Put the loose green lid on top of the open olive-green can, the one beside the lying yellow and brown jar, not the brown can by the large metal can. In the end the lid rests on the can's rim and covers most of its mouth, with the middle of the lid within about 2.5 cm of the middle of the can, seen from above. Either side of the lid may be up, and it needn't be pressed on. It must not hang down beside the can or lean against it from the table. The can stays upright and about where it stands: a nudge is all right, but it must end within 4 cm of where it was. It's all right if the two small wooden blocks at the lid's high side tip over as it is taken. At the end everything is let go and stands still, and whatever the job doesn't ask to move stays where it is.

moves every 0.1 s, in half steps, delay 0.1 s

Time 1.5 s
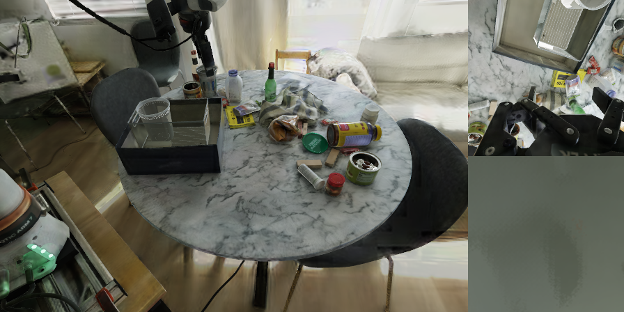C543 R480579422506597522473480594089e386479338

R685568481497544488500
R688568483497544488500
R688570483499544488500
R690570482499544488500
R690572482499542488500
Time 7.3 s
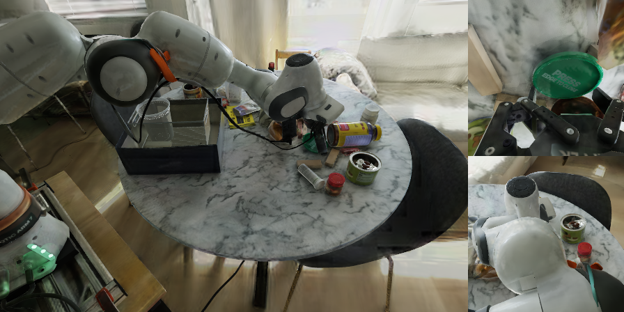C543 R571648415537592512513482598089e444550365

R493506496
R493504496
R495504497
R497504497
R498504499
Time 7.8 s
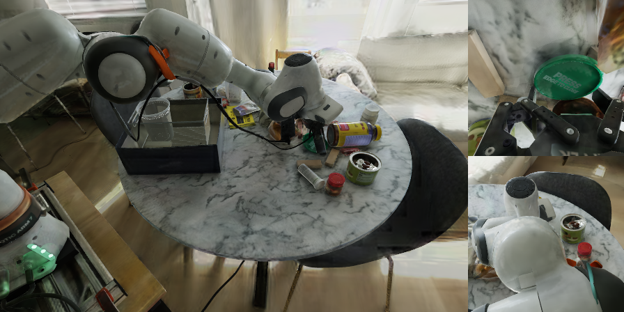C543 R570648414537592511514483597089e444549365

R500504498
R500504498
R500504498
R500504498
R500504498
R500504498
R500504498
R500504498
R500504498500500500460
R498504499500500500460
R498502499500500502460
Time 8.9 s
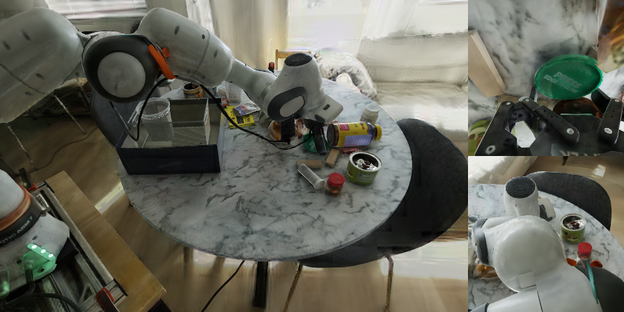C543 R570648414537592511514483597085e443548365

R498502500500500500460
R493486498500500500460
R490470494500500500460
R489452490
R492434486
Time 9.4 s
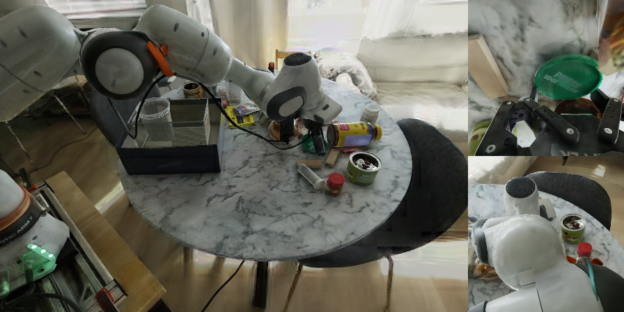C543 R568648413536593510515483597084e443546365

R500406485
R505382486
R517356477499496494490
R526340464494494493490
R556370428485488489490
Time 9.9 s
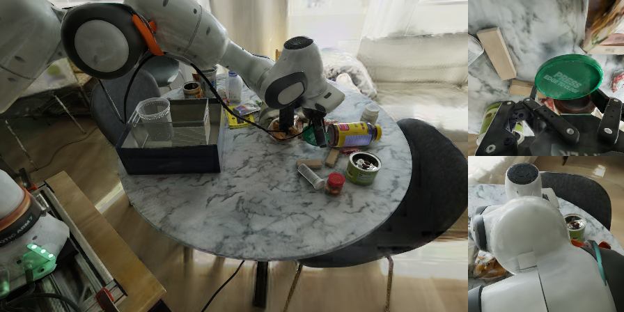C543 R568635411536593510516483597084e441536364

R585406398477484483490
R610446375472482480490
R631474367469482477490
R635496383474482478490
R632512402478482479490
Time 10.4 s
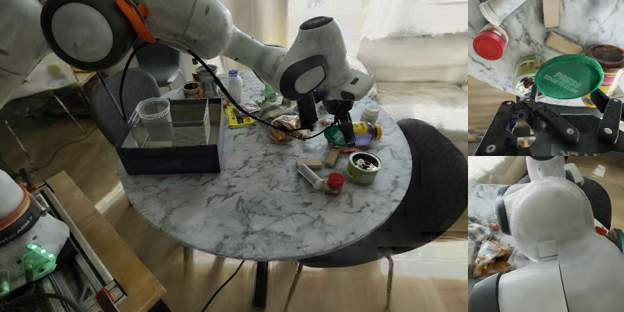C543 R580623390543590500510495599084e443533359

R598524440485486483490
R568528468490488486490
R547512496493490489490
R538490513495490489490
R537472517497490488490
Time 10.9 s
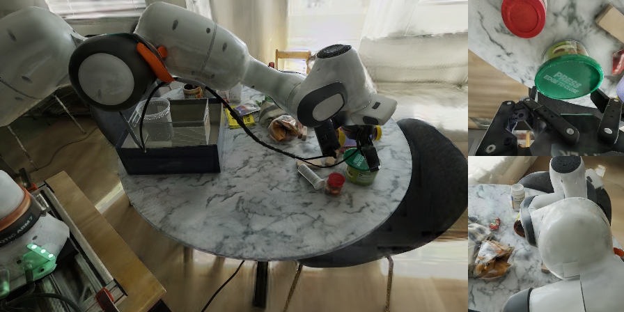C543 R590632376546589495507502600084e448546353

R535464516498492490490
R534466512498492490490
R532468510498492490490
R527472510498492492490
R525470510500494492490
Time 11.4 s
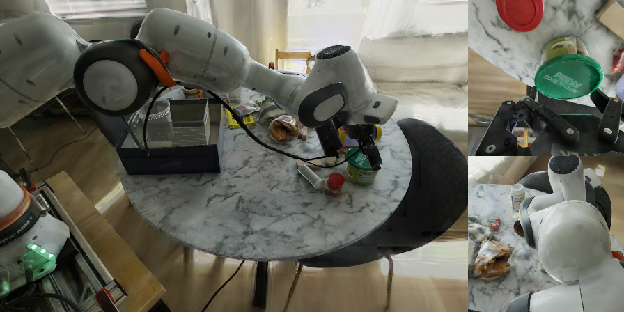C543 R592632377548588495505503600084e449549353

R521468511502496493490
R515470511
R508478508
R503490505
hold
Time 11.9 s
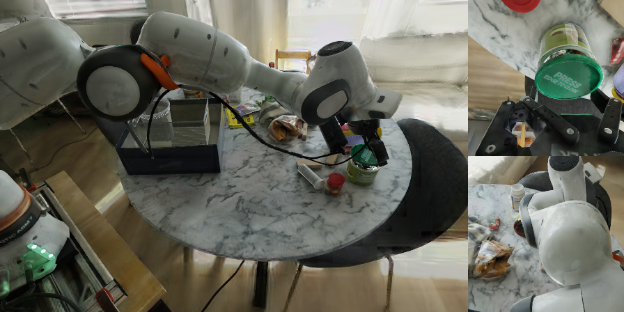C543 R595628378551586496502504600084e449551353

R496502501
R496504501
R496504501
R496502501
R496502501
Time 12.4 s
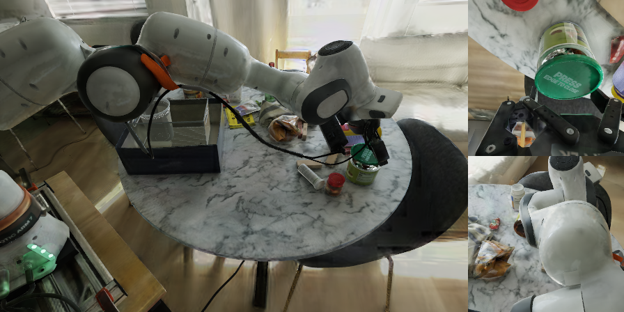C543 R595628378551586496503503600084e449551353

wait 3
R502508500
R508514498500496502490
R508520498
R510522499502494500490
R506522500502492500490
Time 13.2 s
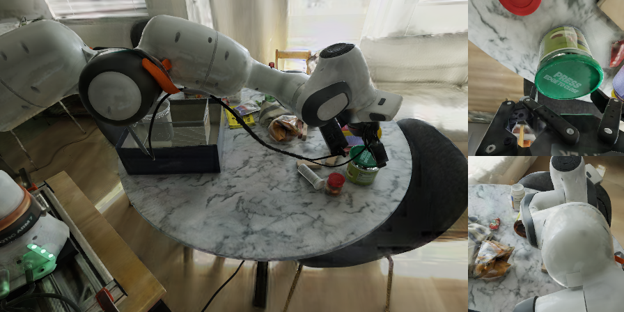C543 R594630378549587497501503600084e449552352

R501520504502492500490
R503512505501494498490
R505504505
R507498504501498496514
R507498504
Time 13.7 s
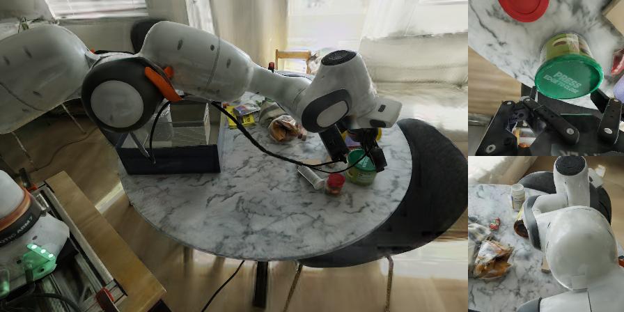C543 R594633378548588499498502600084e450554351

R509498504
R509498504
R515482502
R519466503
R510434499
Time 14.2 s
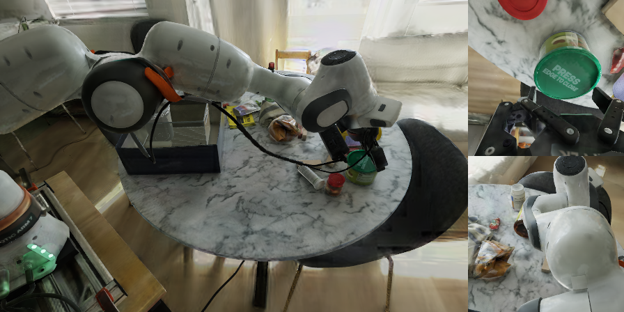C543 R594632378549587500498502600088e450553351

R498410499
R469396493
R446386489
R431400487498502507500
R424416486498502507500
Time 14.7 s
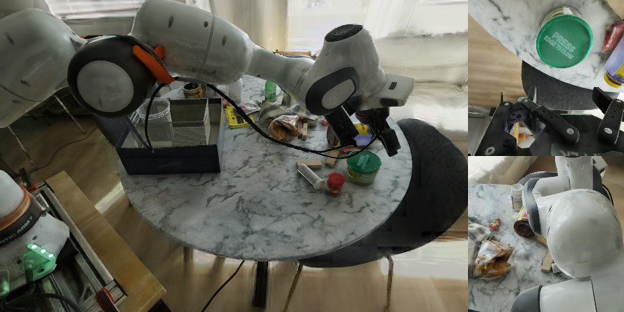C543 R596617378552585501497501600088e449545351

R432450486498502507500
R446478483496502507500
R458496482495502505500
R471502483
R478500485
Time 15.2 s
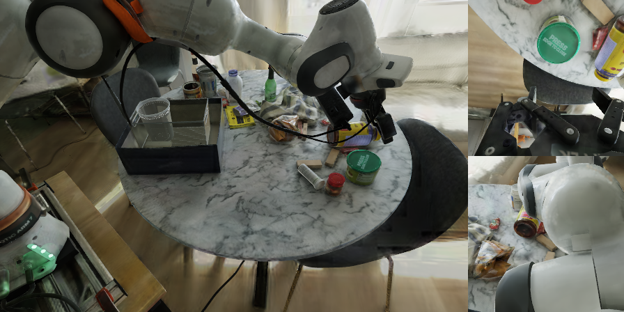C543 R590608378550587501497500600088e444530352

R482496488
R483494490
R485498491
R488504493
R495506495
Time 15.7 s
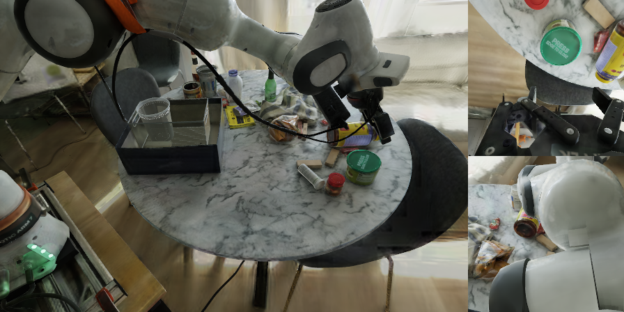C543 R588607377550587500497502600088e443527353

R500506498
R504504499
R504502501
R505500503
R505500503
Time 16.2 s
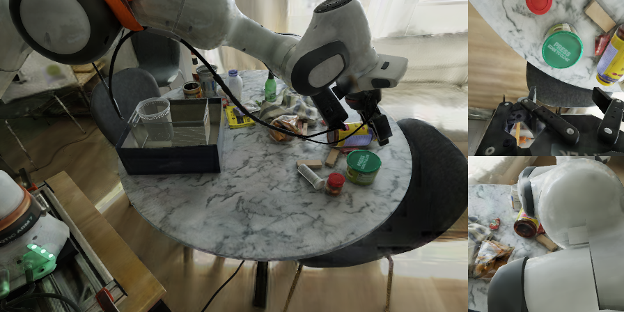C543 R587608376549587499497502600088e442526353

R505500503
R504500501
R504500501
R504500501
R504500501
R504500501
R504500501
R504500501
R504502501
R504502501
R504502501
R504504499
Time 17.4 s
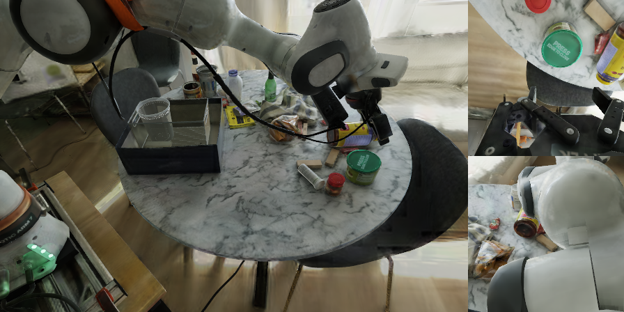C543 R587608377549587499497502600088e442526353

R502504500
hold
hold
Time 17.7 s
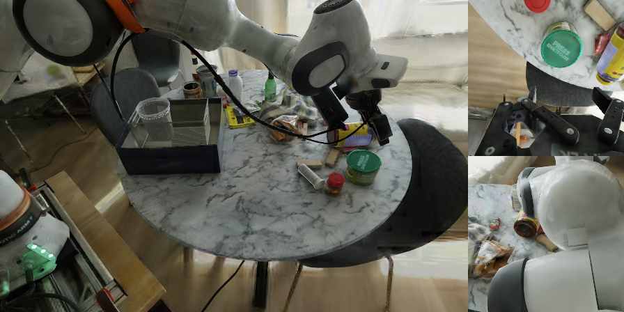C543 R587608377550587499497502600088e443527353

done
